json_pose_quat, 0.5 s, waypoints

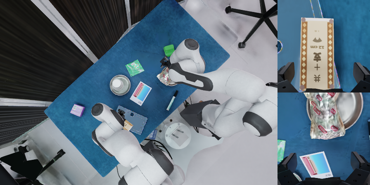R 392 -190 161, -1 31 -95, -100 -4 0, 80. L 367 230 55, -32 -3 -95, -18 98 3, 85. Camera 312 105 1496, 8 -6 -99, -67 -74 0
{"right": {"position": [0.392, -0.190, 0.161], "rotation": [0.109, -0.711, 0.685, 0.113], "gripper": 0.080}, "left": {"position": [0.367, 0.230, 0.055], "rotation": [0.165, 0.092, -0.982, 0.002], "gripper": 0.085}}

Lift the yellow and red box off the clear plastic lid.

{"left": {"position": [0.376, 0.231, 0.050], "rotation": [0.162, 0.085, -0.983, 0.007]}}
